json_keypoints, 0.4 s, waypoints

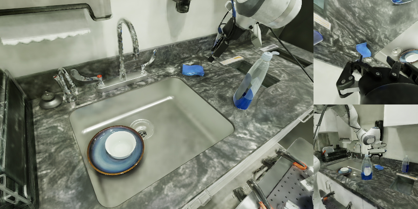R 630 -83 133, 32 15 -93, -51 86 -4, 88. Camera 253 533 479, 54 -47 -70, -60 -80 7
{"arm": {"points": [590.6, -100.6, 245.4, 657.1, -129.0, 135.5, 602.0, -36.2, 131.2]}}

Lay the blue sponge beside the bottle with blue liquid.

{"arm": {"points": [650.0, -133.7, 219.3, 719.4, -136.9, 107.5, 636.5, -68.0, 106.1]}}
